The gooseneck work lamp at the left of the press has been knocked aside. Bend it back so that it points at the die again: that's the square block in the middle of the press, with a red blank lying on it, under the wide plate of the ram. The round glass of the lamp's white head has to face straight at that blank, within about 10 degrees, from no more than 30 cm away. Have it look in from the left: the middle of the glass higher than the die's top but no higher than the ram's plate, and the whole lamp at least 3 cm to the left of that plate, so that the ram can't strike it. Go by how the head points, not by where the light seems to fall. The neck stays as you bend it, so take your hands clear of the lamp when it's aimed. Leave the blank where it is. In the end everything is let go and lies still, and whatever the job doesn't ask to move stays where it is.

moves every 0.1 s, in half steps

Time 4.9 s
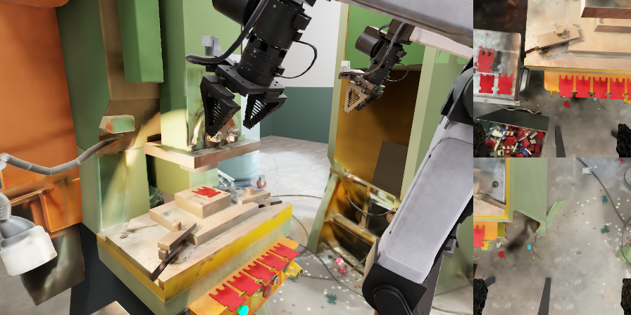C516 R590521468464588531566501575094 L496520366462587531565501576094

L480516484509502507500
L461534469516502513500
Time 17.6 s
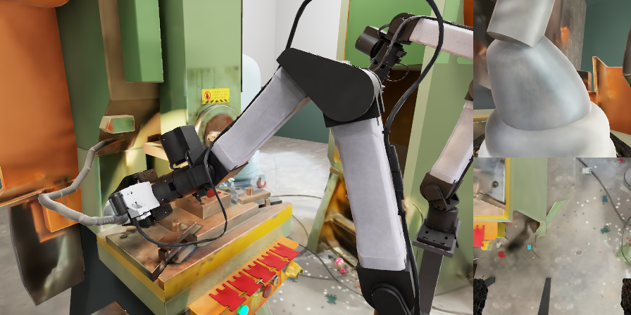C516 R590521468464588531566501575094 L437566382411544510459412523063

L523524492456506484490
L517528495453510487490
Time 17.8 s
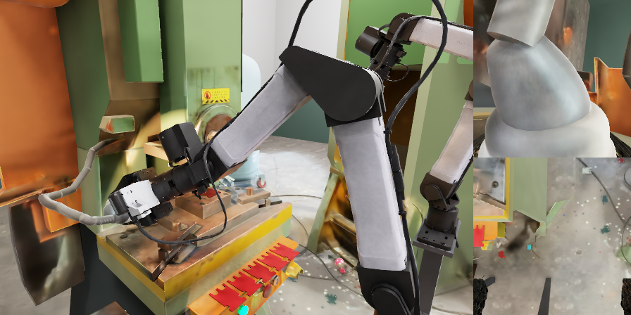C516 R590521468464588531566501575094 L437565382411545510458412522063

L512532497453514492490
L510532498451514493490
L510532498451514493490
L510532498453514492490
L510532498453514492490
L510532498451514493490
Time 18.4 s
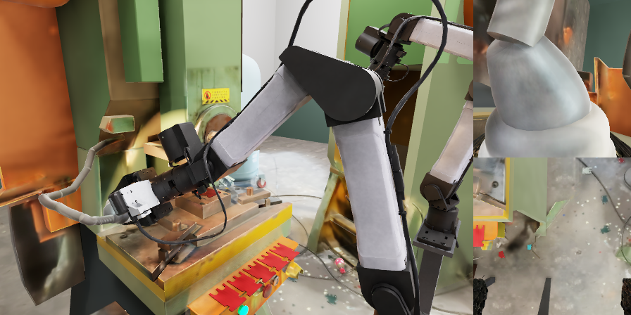C516 R590521468464588531566501575094 L437565382411545510458412522063

L510532498454514494490
L510532498454514494490
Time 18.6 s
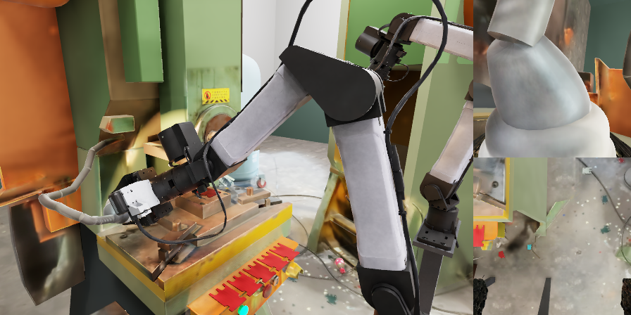C516 R590521468464588531566501575094 L437565382411545509457413523063

L508530499454516494490
L508530499456516495490
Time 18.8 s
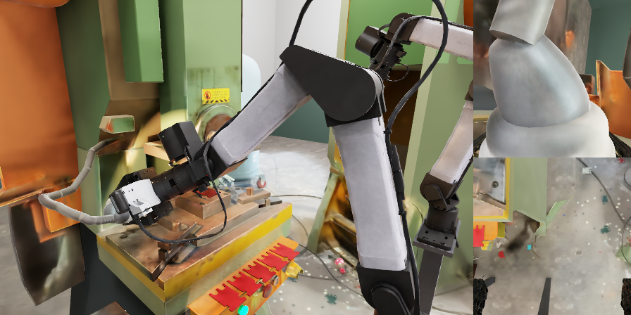C516 R590521468464588531566501575094 L437565381411546507457413524063

L507530501459518496490
L505530502463518494490
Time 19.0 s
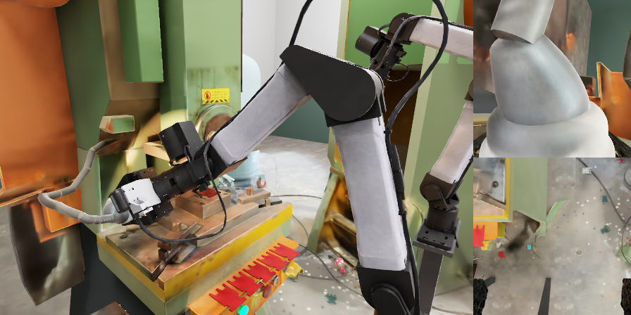C516 R590521468464588531566501575094 L437565381411546505457414526063

L506530504465520493490
L507528506467520494490
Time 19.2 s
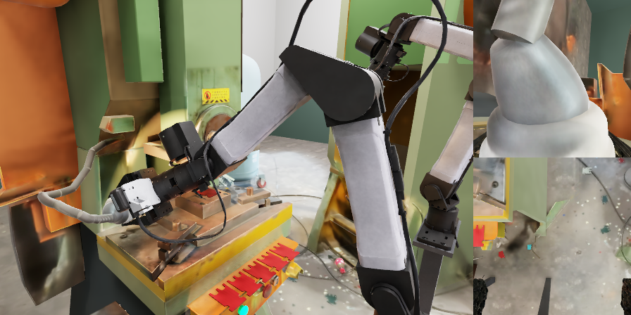C516 R590521468464588531566501575094 L437565380411545504457414528063

L508528508471520493490
L508528508473520494490
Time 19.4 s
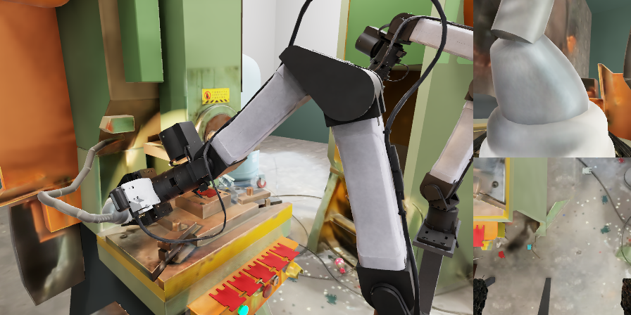C516 R590521468464588531566501575094 L437565380411545503457414529063

L507528510475520493490
L507528510475520493490
L507528510475520493490
L506528508472522497490
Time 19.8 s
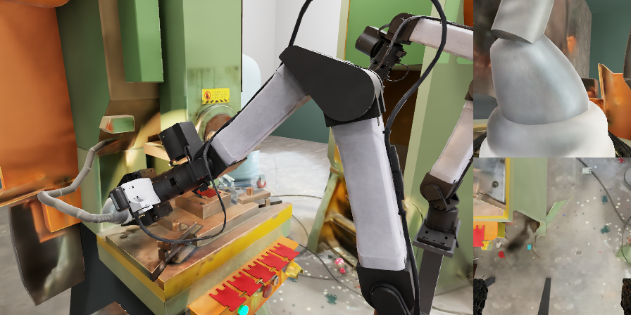C516 R590521468464588531566501575094 L437565380411545503457415530063

L504530509468524501490
L502530510465526504490
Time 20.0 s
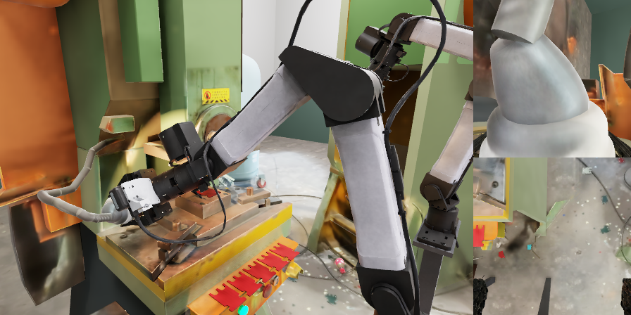C516 R590521468464588531566501575094 L437565380411545502458415532063

L501532513464528507490
L500532515467530510490
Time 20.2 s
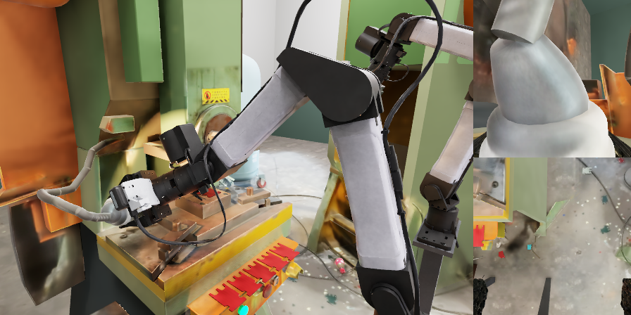C516 R590521468464588531566501575094 L437566379410544501459416536063

L498530516468530511490
L499526518470530511490
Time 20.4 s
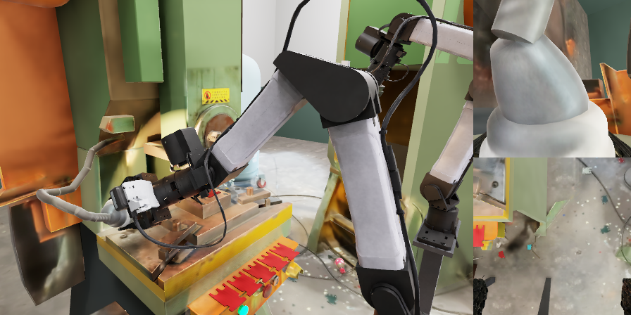C516 R590521468464588531566501575094 L436567379409542501462417542063

L497524519474530511490
L498520520480528509490
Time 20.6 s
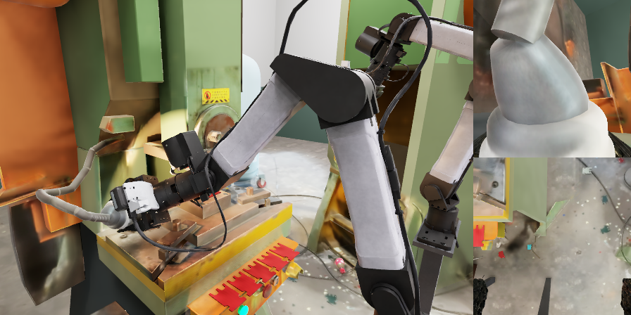C516 R590521468464588531566501575094 L436567379409540500464418545063

L499516522483526505490
L499514524486526504490
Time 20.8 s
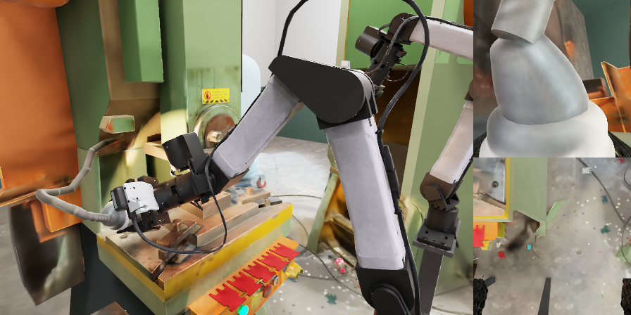C516 R590521468464588531566501575094 L436568378408540500465419547063

L499514524488526503490
L499514524488526503490
L499514524490526502490
L499512524490526502490
L499514524490526502490
L499514524490526502490
L499512524490526502490
L499512524490526502490
L499514524490526502490
L499514524490526502490
L498506512494512502490
L499498498500500500490
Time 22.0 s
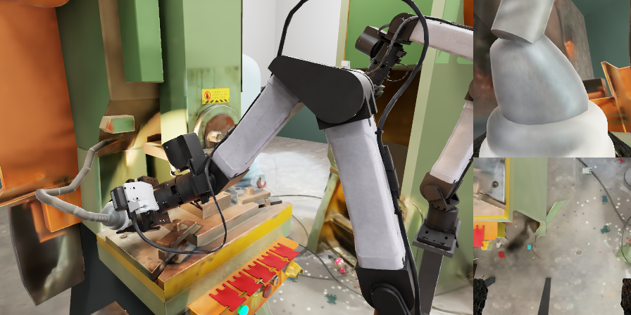C516 R590521468464588531566501575094 L436568378408539500465419548063

L499498498500500500533
L500498500500500500533
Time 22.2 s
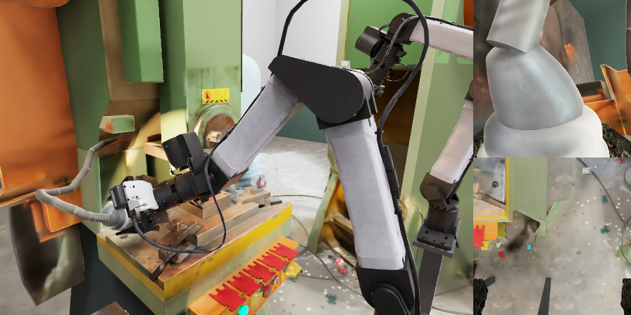C516 R590521468464588531566501575094 L436567378408539498465420548072

L502504504502504499522
L511524511504508494500
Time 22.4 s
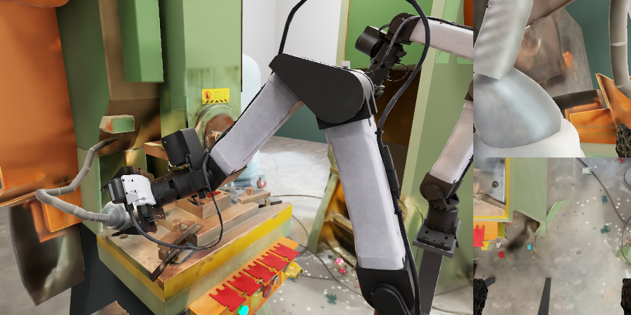C516 R590521468464588531566501575094 L434564376407536494466420549093

L513530514506512493500
L513530516508512492500
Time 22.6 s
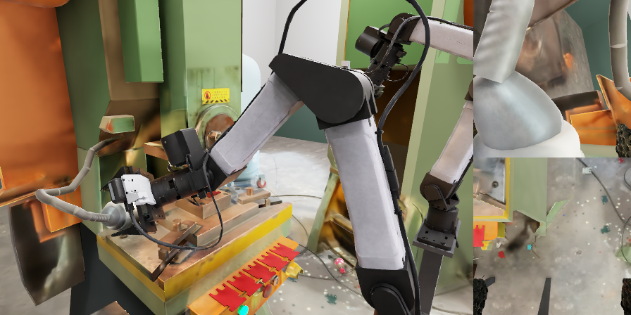C516 R590521468464588531566501575094 L434564376407535493466420549093

L540512518508512492500
L566494517508512492500
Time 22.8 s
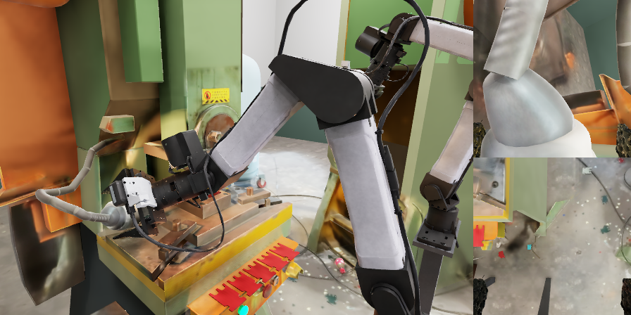C516 R590521468464588531566501575094 L436566375407537493464421550093

L587472520508512494500
L594446523510510498500
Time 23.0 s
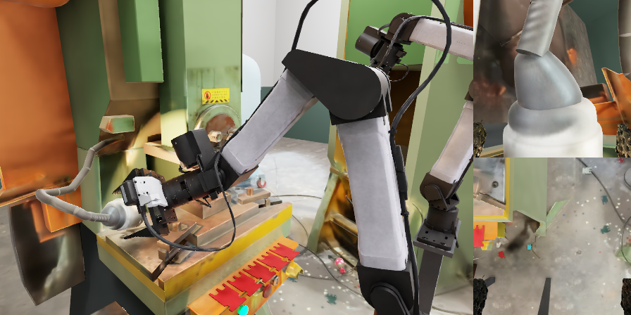C516 R590521468464588531566501575094 L442563376407537496466420550093

L572458517510508498500
L571480504506504493500
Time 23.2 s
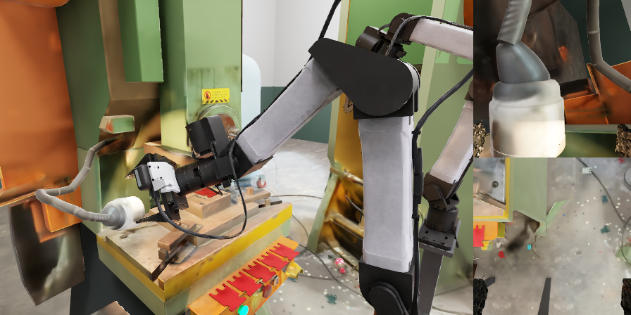C516 R590521468464588531566501575094 L447557378406535498469418548093

L569498499502502490500
L574500499501502491500
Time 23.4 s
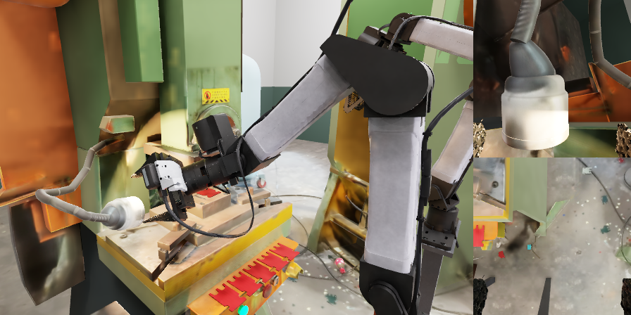C516 R590521468464588531566501575094 L451557378407536498467419548093

L555496502501502493500
L548496499502502495500
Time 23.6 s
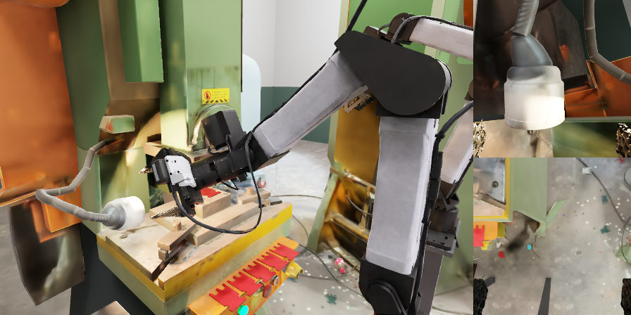C516 R590521468464588531566501575094 L455555378407536498468419548093

L545502498501502493500
L548504499501502493500
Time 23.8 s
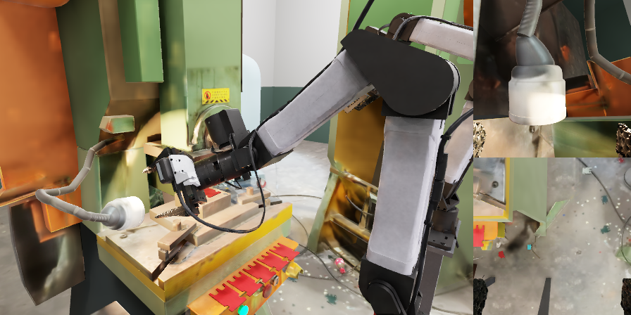C516 R590521468464588531566501575094 L457554378407536498467419548093

L542500502501502493500
L539502499501502493500
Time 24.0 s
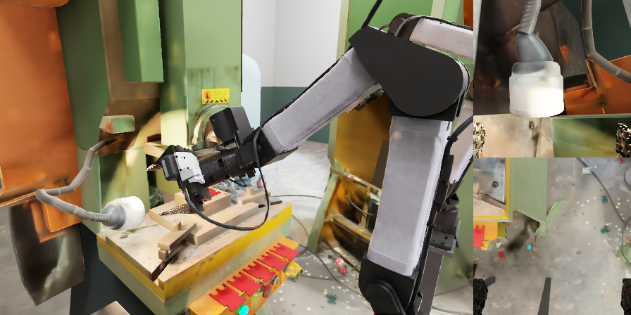C516 R590521468464588531566501575094 L459553378407536498467419548093

L536504498501502493500
L536506498501502493500
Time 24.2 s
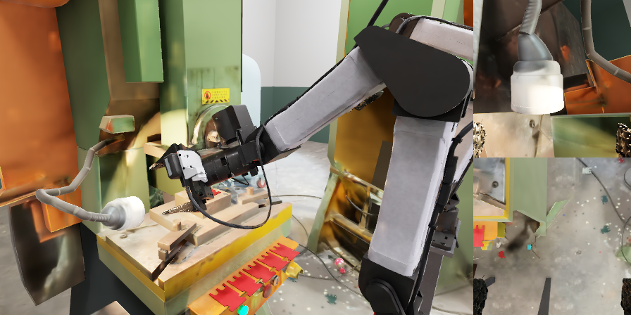C516 R590521468464588531566501575094 L460553378407536498467419548093

L537506500502502495500
L532508499501504493500
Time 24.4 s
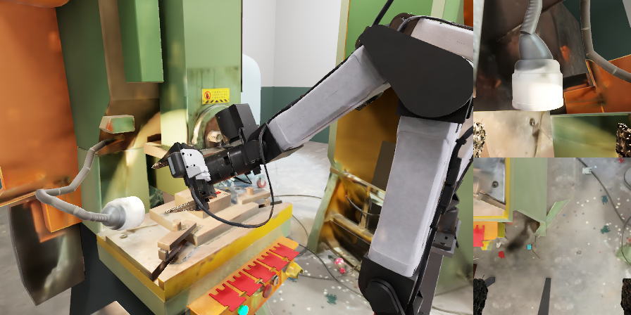C516 R590521468464588531566501575094 L461552378407536498467419548093

L528510499501504493500
L522510500502504495500
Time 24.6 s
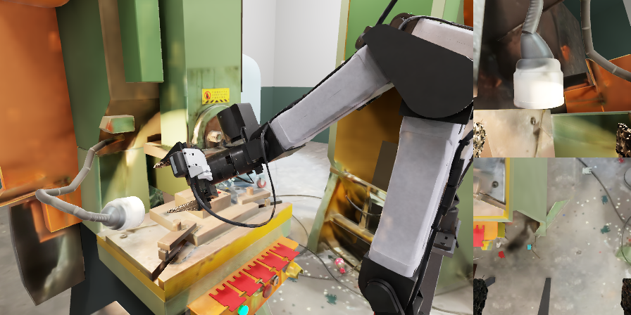C516 R590521468464588531566501575094 L462552378407536498467419548093

L520510500502504495500
L520510500502504495500
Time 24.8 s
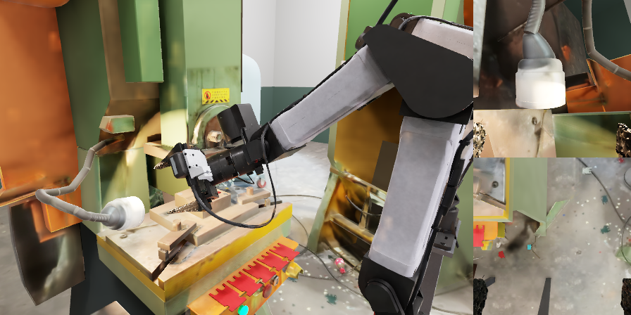C516 R590521468464588531566501575094 L462552378407537497467419548093

L519508503502504495500
L516506502
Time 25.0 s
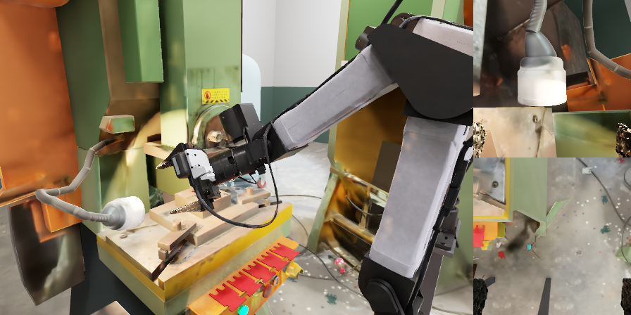C516 R590521468464588531566501575094 L464552378407537498467419548093

L510508502
L505508502
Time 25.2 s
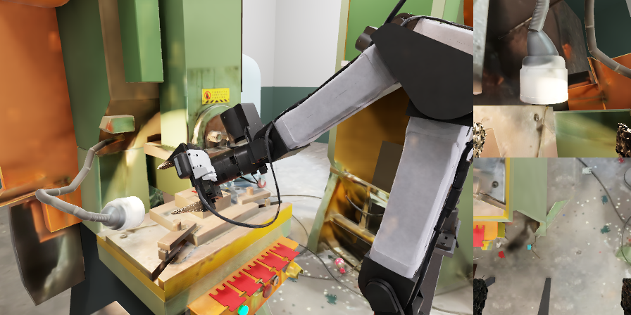C516 R590521468464588531566501575094 L464553377407538498466419548093

L502506504
L501502506
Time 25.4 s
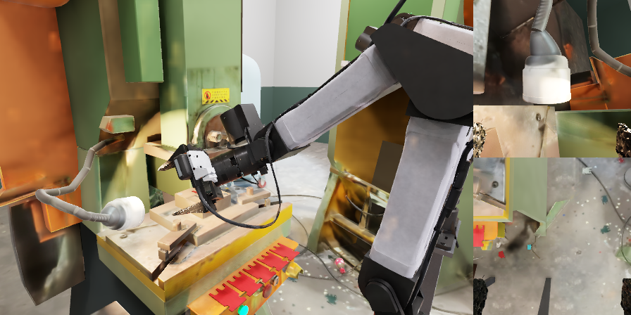C516 R590521468464588531566501575094 L464553377408538498465419548093

L501502506
L501500506
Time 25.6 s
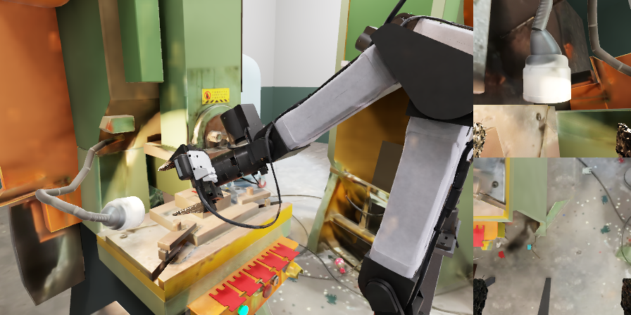C516 R590521468464588531566501575094 L465553377408539498465420548093

L500500504
hold
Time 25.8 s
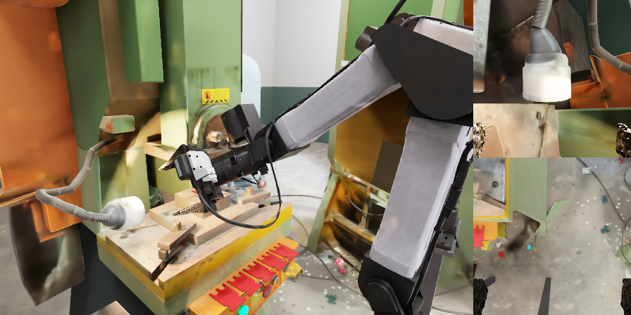C516 R590521468464588531566501575094 L465553378408539499465419548093

hold
hold
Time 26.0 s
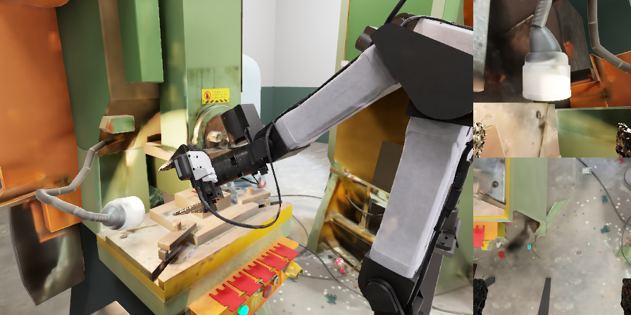C516 R590521468464588531566501575094 L465553378408539499466419548093

hold
hold
